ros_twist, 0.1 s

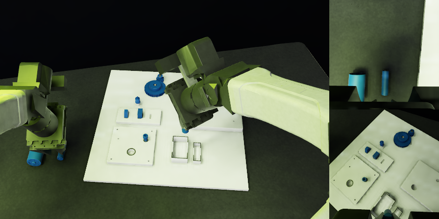R 341 -124 112, 57 22 -79, 38 -93 1, 13. L 368 180 47, 42 -5 -91, -13 -99 -1, 25. Camera -131 12 717, 65 -12 -75, -19 -98 0

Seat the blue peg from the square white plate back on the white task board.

right_twist: {linear: {x: -0.002, y: 0.144, z: 0.001}, angular: {x: -0.02, y: 0.03, z: 0.30}}
right_gripper: {position: 0.000}
left_twist: {linear: {x: 0.000, y: 0.000, z: 0.000}, angular: {x: -0.02, y: -0.01, z: -0.02}}
left_gripper: {position: 0.025}
